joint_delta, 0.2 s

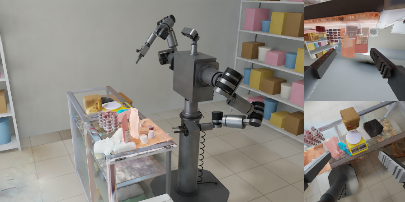R joints 82 64 126 121 118 -57 -100, 294 -388 406, 53 -14 -84, -31 -95 -3, 78. L joints -33 -84 150 -116 -38 -44 -102, 225 208 57, 97 -24 -6, 24 97 0, 55. Camera 952 1736 877, -32 -88 -34, -94 35 0

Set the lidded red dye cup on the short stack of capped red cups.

R411641495454496579599497 L500500500500500500500499
